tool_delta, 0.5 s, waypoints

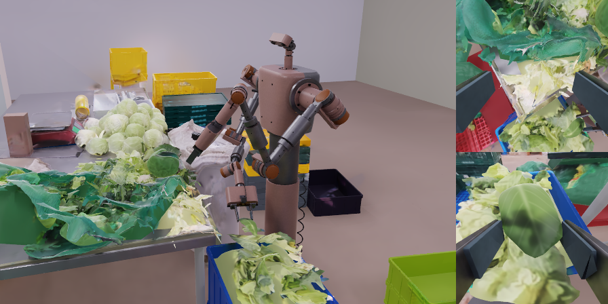R 76 904 1603, 10 54 -84, -99 -1 -13, 56. L -128 534 1416, -56 81 15, 27 1 96, 78. Camera 825, 0 34 94, 100 0 0

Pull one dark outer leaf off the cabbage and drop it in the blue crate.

R466489522500499500495 L500500500499499500500
